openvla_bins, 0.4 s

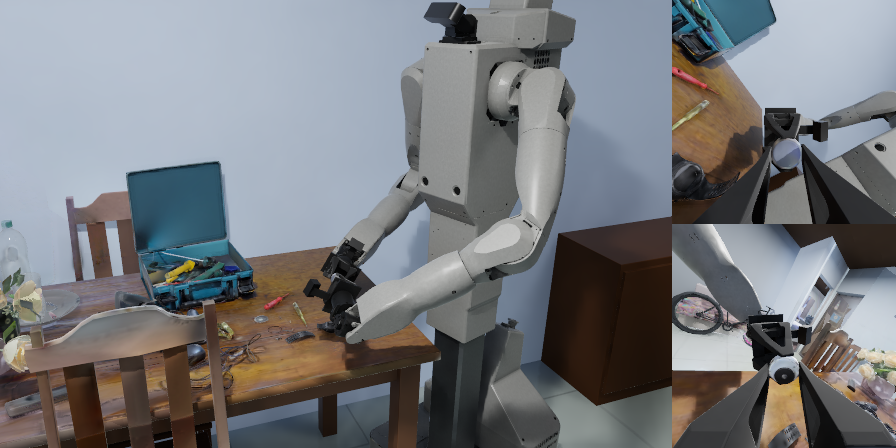R 3 152 1678, -12 21 -97, -86 -50 0, 34. L 1 158 1661, -16 -45 88, 47 -82 -34, 34. Base. Head -23 60. Camera 894, 0 -94 -34

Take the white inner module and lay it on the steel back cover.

128 128 128 128 128 128 79 128 128 128 128 128 128 153 128 128 128 128 128
